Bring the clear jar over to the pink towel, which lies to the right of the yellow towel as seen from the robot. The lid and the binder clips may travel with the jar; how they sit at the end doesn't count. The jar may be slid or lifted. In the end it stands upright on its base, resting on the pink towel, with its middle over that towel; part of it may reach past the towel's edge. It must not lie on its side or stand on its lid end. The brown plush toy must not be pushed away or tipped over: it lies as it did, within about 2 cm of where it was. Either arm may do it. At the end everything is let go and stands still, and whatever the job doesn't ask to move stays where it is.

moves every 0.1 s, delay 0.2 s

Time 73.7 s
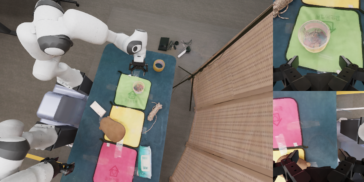C575 R407682198499600500404499527085e294596230 L504728341496585447400500508085e415605341

L509511498495500500500
L509510497496500500500
L508510497496500500500
L508511497496500500500
L507510497496500500500
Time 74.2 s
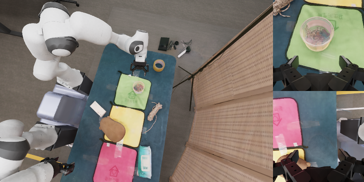C575 R407682198499600500404499527085e294596230 L506731341495584445400499507085e418608342

L506508497496500500500
L505506497497500500500
L504504497497500499500
L504503497497500499500
L503503498497500500500
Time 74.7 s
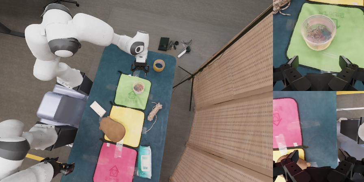C575 R407682198499600500404499527085e294596230 L507733341495583445400499507085e420609342

L502502499
L501502500
hold
hold
hold
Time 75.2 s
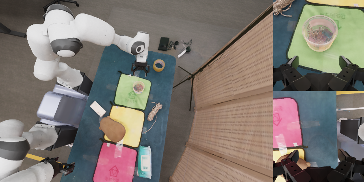C575 R407682198499600500404499527085e294596230 L508734341495582443400500507085e421610343

L500498499
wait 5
L498511497500499500465
L497522495500498500465
L495537492500499500466
L494549491501499500481
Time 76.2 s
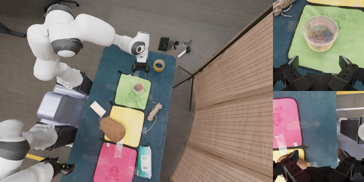C575 R407682198499600500404499527085e294596230 L508734340496581442400500507069e422612342

L495543494
L496535489
L498524485
L500513481
L500507480502500498500
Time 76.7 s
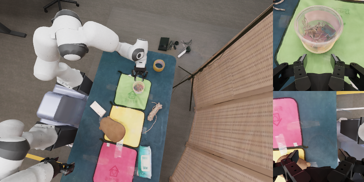C575 R407682198499600500404499527085e294596230 L506748335495581441400498506050e426616341

L498504474503500498500
L496504469503499498500
L494503460503499499500
L492502454503498500500
L491500459503498500500
